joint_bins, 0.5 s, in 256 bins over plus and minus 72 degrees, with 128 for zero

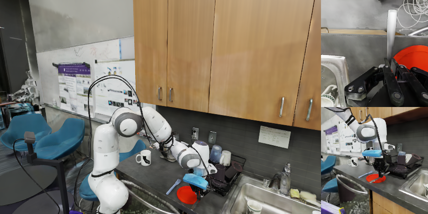R joints -29 3 -26 -136 1 140 -35, 292 -409 66, -1 -2 -100, 34 94 -2, 12. Camera -590 -442 794, 93 29 -22, 29 -96 0

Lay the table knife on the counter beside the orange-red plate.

126 142 131 135 138 134 123 0
